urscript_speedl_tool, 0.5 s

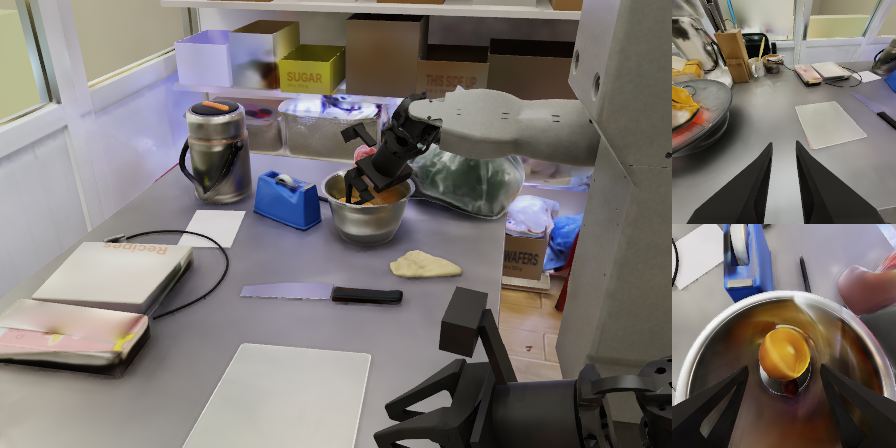R 53 496 1023, -39 84 36, 68 0 74, 84. L 45 364 330, -84 41 36, 40 0 92, 27. Camera 580, 0 48 88, 100 1 0

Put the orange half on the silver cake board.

speedl(in_tool([-0.003, 0.000, 0.078, 0.00, 0.00, 0.00]), a=5) # right
rq_move(17) # right
speedl(in_tool([0.000, 0.000, 0.000, 0.00, 0.00, 0.00]), a=5) # left
rq_move(176) # left
